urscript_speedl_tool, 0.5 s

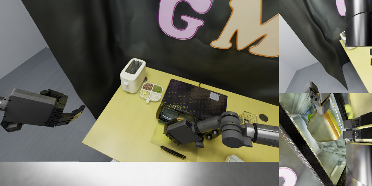R 270 743 316, 39 37 85, 92 -23 -32, 62, tips -106 -39 150, -134 -102 148, -113 -123 147, -51 -80 41, -34 -101 42. L -401 486 319, -29 33 90, 96 4 29, 163, tips -105 6 160, -199 182 118, -177 207 118, -47 84 40, -29 104 40. Base. Camera 850, 0 81 59, 100 0 0

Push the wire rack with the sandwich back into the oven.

speedl(in_tool([0.003, 0.001, 0.007, 0.00, 0.00, 0.00]), a=5) # right
rq_move(161) # right
set_thumb([0.000, 0.000, 0.000]) # right
set_index([0.000, 0.000, 0.000]) # right
set_middle([0.000, 0.000, 0.000]) # right
set_ring([0.000, 0.000, 0.000]) # right
set_little([0.000, 0.000, 0.000]) # right
speedl(in_tool([0.000, 0.000, 0.000, 0.00, 0.00, 0.00]), a=5) # left
rq_move(9) # left
set_thumb([0.000, 0.000, 0.000]) # left
set_index([0.000, 0.000, 0.000]) # left
set_middle([0.000, 0.000, 0.000]) # left
set_ring([0.000, 0.000, 0.000]) # left
set_little([0.000, 0.000, 0.000]) # left
set_base([0.000, 0.000, 0.000])
